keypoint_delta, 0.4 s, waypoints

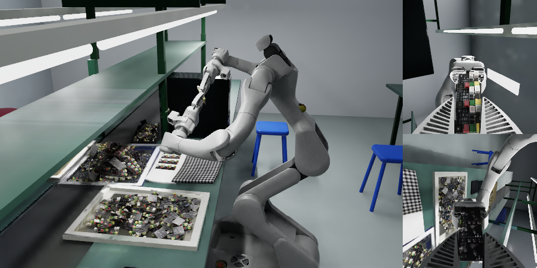R 3 435 1827, -32 42 -85, -1 -90 -44, 38. L 0 460 1776, 37 -43 83, -3 -89 -45, 39. Base. Camera 841, 0 34 94, 100 0 0

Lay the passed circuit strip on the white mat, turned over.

R500500500500513507499487494 L500500500500504502500496498 B500500500
